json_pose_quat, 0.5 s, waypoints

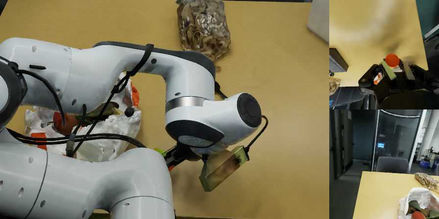R 279 -18 55, 24 48 -84, -77 62 14, 49. Camera -393 -77 967, 68 7 -73, 9 -100 0
{"arm": {"position": [0.279, -0.018, 0.055], "rotation": [0.215, -0.396, 0.875, 0.177], "gripper": 0.049}}

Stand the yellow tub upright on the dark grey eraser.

{"arm": {"position": [0.387, -0.062, 0.118], "rotation": [-0.113, -0.370, 0.922, 0.025], "gripper": 0.009}}
